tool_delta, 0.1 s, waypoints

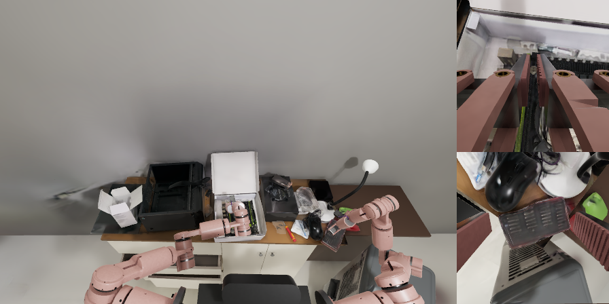R 523 1047 508, 2 95 31, 78 -21 59, 81. L 7 1118 670, -13 78 61, 98 0 20, 7. Camera 1201, 0 72 69, 100 1 0

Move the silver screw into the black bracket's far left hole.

R499498501 L497501501500500500496
